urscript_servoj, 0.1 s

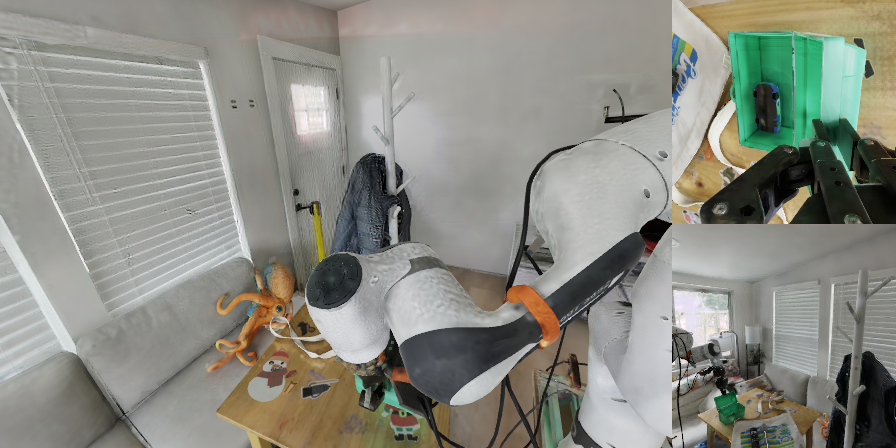R joints 6 -7 33 -121 -16 100 39, 395 228 131, 1 -41 -91, -8 91 -41, 15. Camera 242 572 604, 52 -78 -35, -85 -53 -9
servoj([0.1130, -0.1229, 0.5682, -2.1040, -0.2767, 1.7382, 0.6742])
rq_move(212)

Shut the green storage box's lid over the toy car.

servoj([0.1008, -0.2985, 0.4357, -2.2419, -0.0527, 1.8951, 0.4492])
rq_move(255)
